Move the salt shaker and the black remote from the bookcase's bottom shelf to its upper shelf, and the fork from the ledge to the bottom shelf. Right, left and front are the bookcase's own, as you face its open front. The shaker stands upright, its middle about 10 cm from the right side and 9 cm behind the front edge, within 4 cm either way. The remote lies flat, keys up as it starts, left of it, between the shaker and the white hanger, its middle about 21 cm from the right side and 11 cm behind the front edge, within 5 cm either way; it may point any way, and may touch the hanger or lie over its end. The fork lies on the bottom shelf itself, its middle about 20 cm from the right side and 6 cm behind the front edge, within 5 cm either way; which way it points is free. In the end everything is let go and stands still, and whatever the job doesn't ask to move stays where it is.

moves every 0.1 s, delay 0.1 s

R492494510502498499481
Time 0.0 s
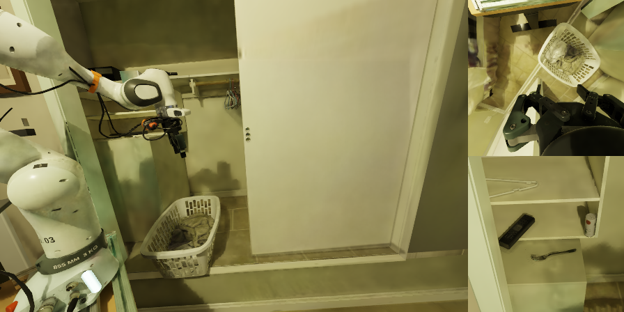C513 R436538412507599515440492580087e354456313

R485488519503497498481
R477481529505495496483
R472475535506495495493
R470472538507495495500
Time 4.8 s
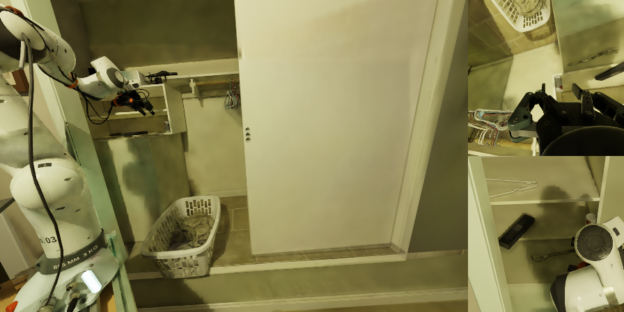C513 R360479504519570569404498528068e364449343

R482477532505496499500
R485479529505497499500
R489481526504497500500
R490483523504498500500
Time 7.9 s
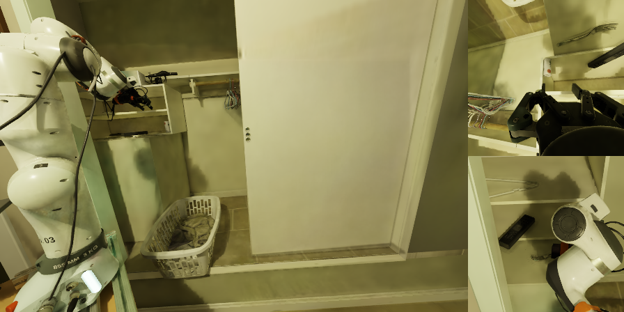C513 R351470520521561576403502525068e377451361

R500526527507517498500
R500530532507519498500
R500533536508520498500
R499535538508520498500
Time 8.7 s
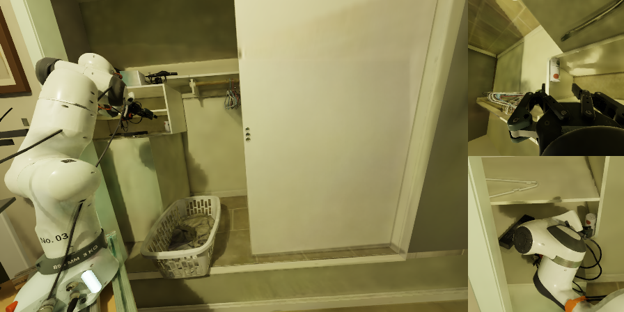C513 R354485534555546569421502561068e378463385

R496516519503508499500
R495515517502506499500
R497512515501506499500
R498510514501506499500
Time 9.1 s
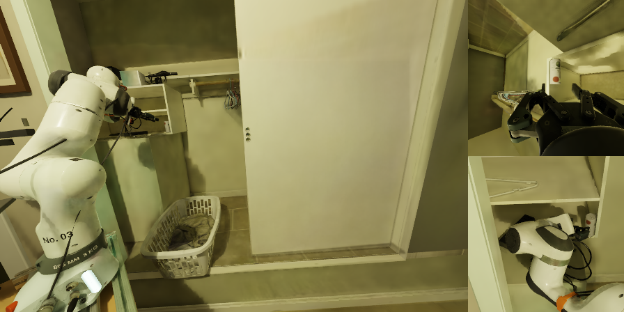C513 R354489538562542566427501568068e374469392

R496511513501505499500
R495511512501504499500
R496511511501504499500
R496510511501504499500
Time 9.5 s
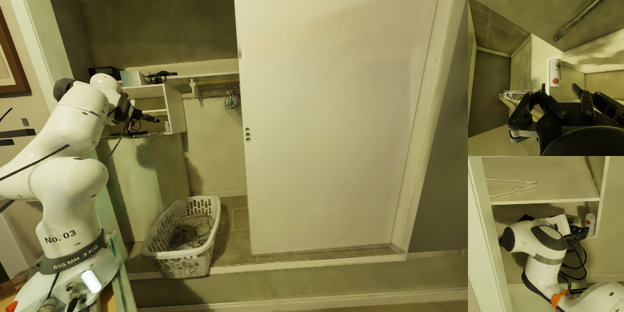C513 R354491541568540562432500574068e370474397

R496510510500503499500
R495508508
R495506507
R496503505
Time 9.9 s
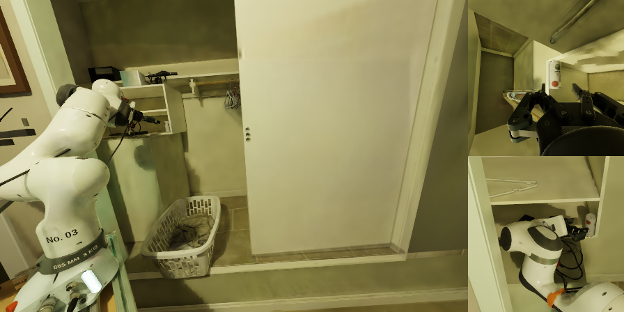C513 R354493543570539560435500576068e368478400

R496502504
R496502503
R495502502
R495503502
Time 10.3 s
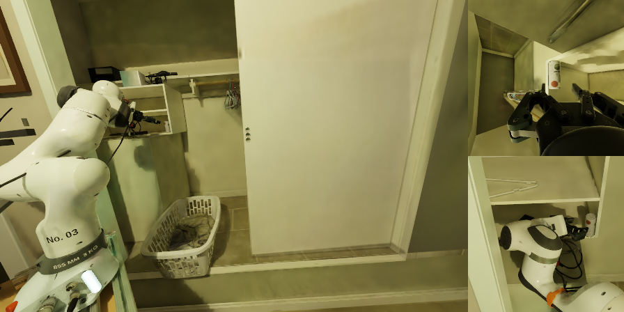C513 R354493543570539560436499577068e367479400

R496502502
R498501501
hold
hold
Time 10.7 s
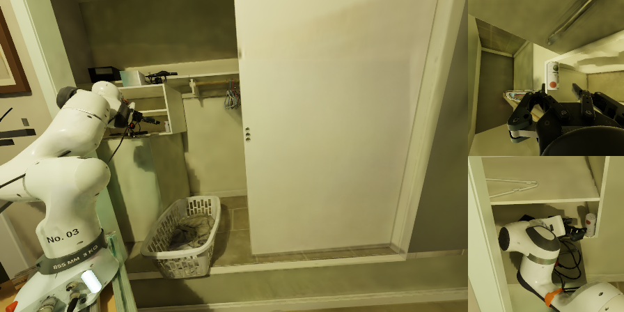C513 R353494543570538560435500576068e367479401

hold
hold
hold
hold
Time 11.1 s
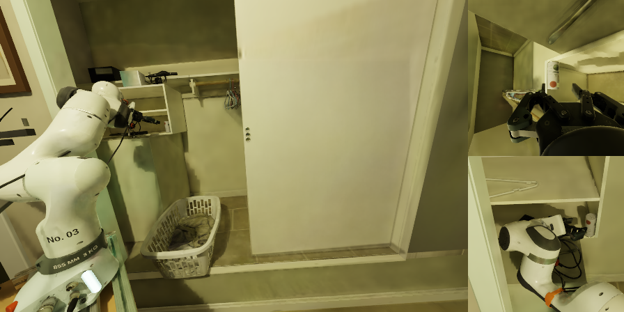C513 R353493543570538560435501576068e367479401

R506505506503502498500
R513507511505505495500
R519509516507506493500
R520509518508506493500
R518507518508506494500
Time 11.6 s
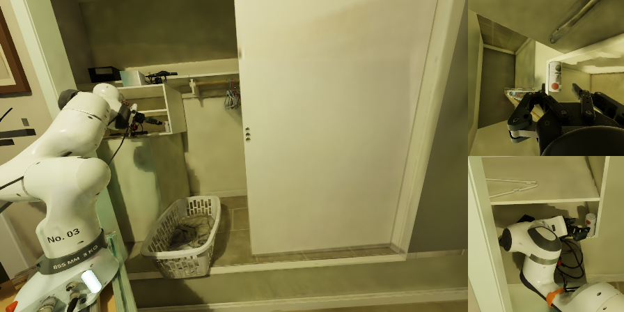C513 R358495546574535558437503578068e366482402

R515504515508505495500
R509500511507504496500
R507498509506503498500
R506496508505502499500
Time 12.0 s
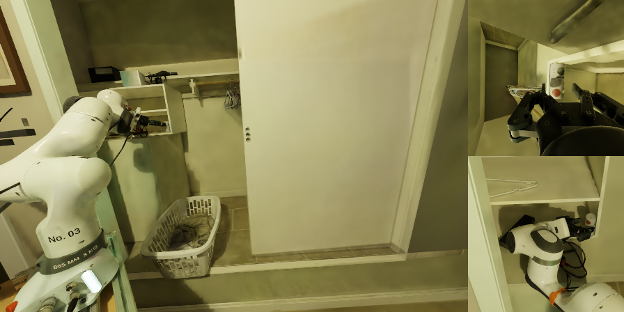C513 R362498550577529557440503580068e365486405

R507496508505502499500
R508496508505501499500
R508497509504501499500
R508498509504500499500
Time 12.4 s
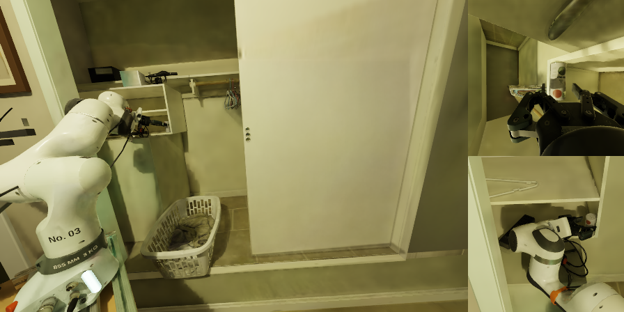C513 R365498551578529556441502581068e364488406

R505498508504500499500
R503498506503500498500
R502498505503500498500
R501497504503500498500
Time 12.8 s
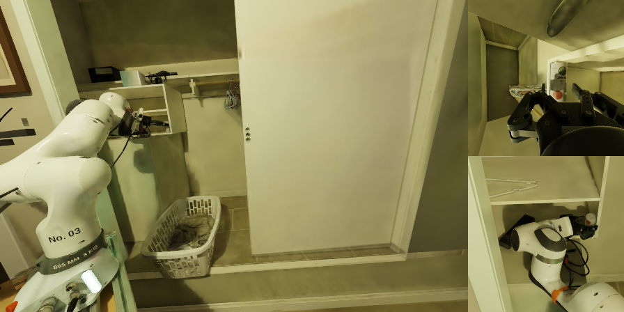C513 R366498552578528556441501581068e364489407

R501497504503500498500
R501497504503500498500
R500498503
R500499502
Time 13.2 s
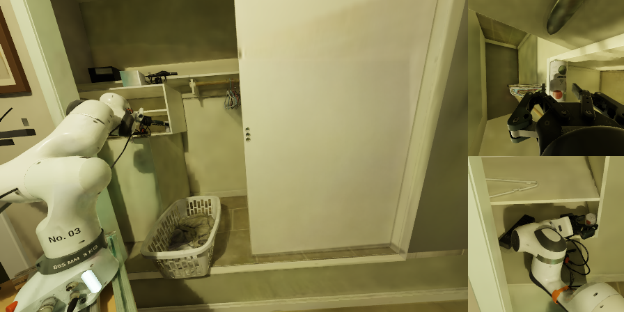C513 R366498553578526556441502581068e364489407

hold
hold
hold
hold
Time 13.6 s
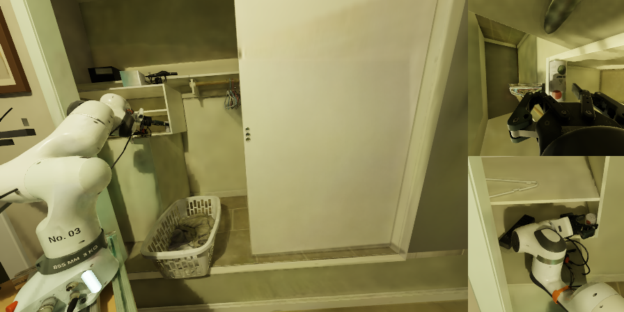C513 R366498553578525557441501581068e364490407

hold
hold
hold
R500501499500500501460
R500501499500500501460
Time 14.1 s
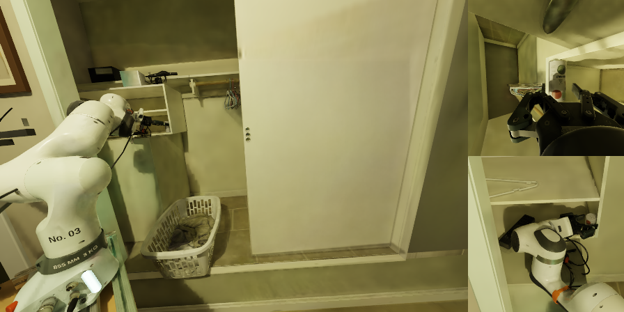C513 R366497553578525557441500581067e364490407

R500501499499500500460
R500501499499500500460
R500501499499500500460
R500501499499500500460
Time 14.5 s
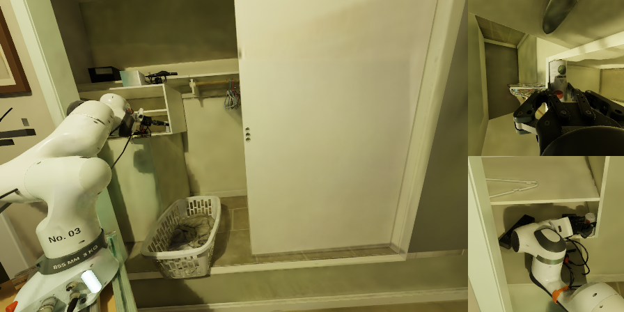C513 R366497553578525557442500581041e364490407

R500501499499500500460
R500501499499500500460
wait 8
R495493495499499500490
R490486491500498500490
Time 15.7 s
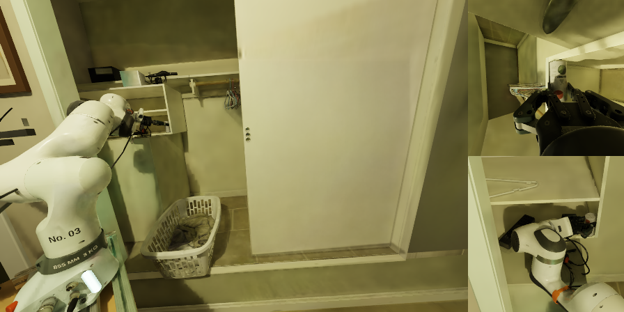C513 R366497553578525557441500581041e364489407

R485482482500495500490
R484478473500492500490
R483476464500488499490
R484475457501486499490
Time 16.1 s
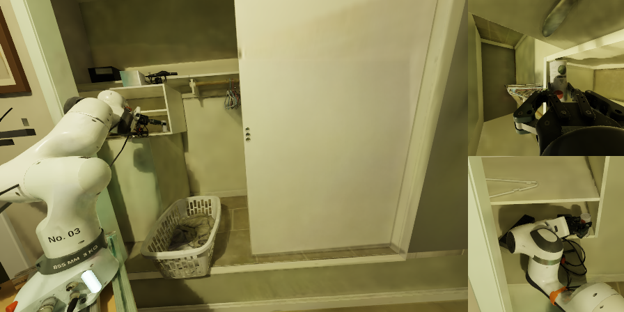C513 R359494550574528561436501577041e366483402

R485470453503483499490
R487466450503481499490
R492456457503482498490
R498448465503483498490
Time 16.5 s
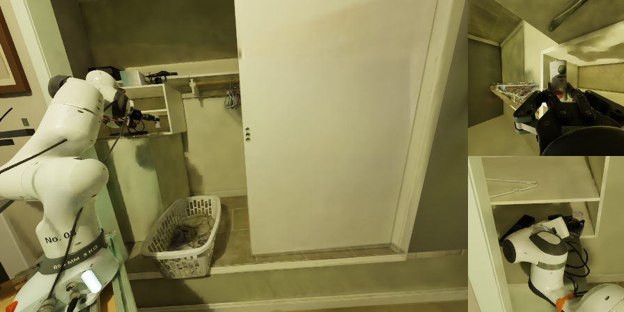C513 R351485542562528573424500565041e372469392

R501443475502484498490
R502440483501484498490
R501439487500484498490
R499438490501484499490
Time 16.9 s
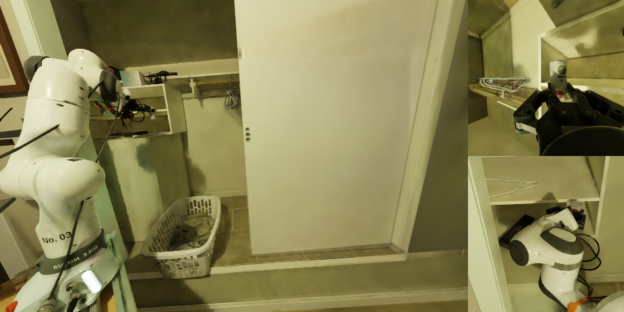C513 R348468537548527584413499550041e376459379

R497437493501484499490
R496434495501484499490
R497442510501482500490
R498451524502481500490
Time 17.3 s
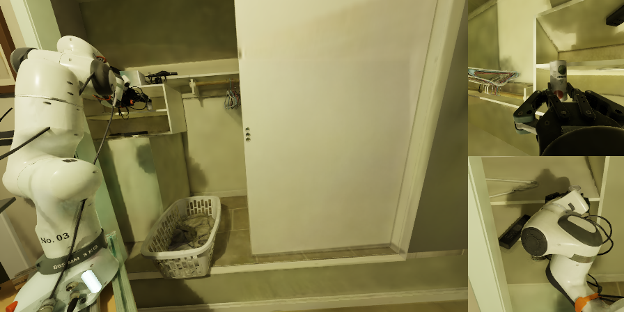C513 R346451535533527590406501534041e377456374

R501471539503482500490
R503488551503483501490
R502500552502486502490
R502504554502486502490
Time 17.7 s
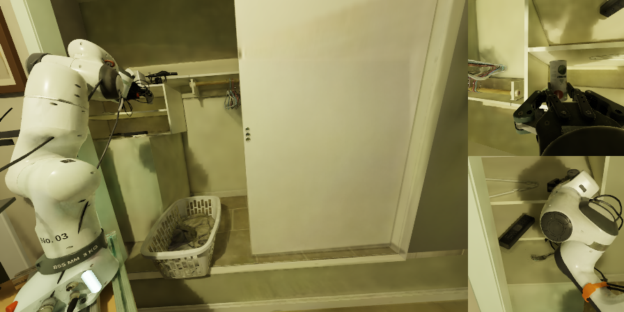C513 R345443544517525595401502517041e380461381

R500503555503486502490
R498499548503488503490
R498500545503489503490
R498500540503491503490
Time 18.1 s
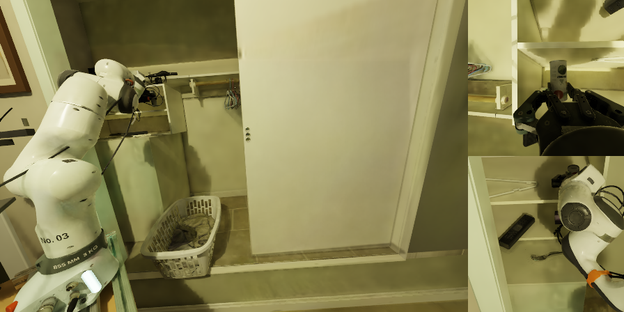C513 R346446556507525597400502506041e382469392

R498500535503492502490
R498498527503494502490
R498499522503496502490
R499500517503497502490
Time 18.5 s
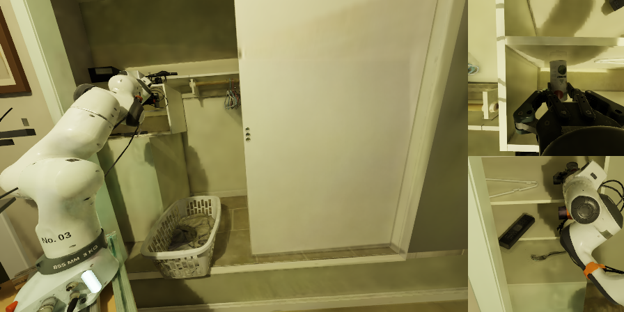C513 R346448564500524597400502499041e381479402

R499501514503498502490
R499500511503498502490
R498500509503499501490
R498500508503499501490
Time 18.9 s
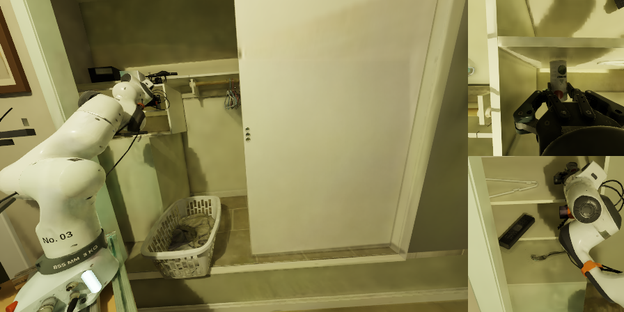C513 R346450568498524597400501498041e379484406

R498501508
R498501507
R498499506
R498499504
